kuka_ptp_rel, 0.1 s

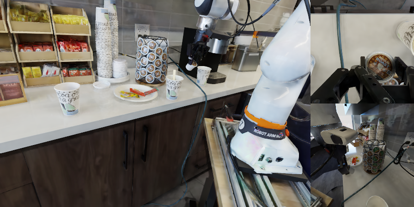R joints -32 -14 -32 -144 -1 135 -16, 403 218 177, -1 12 -99, -67 74 9, 50. Camera -521 286 376, 89 11 -45, 17 -98 9

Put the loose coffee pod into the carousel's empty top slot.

PTP_REL {A1 1.41, A2 -1.71, A3 -0.81, A4 -1.99, A5 1.19, A6 5.43, A7 -2.28}
GRIP(10.4)
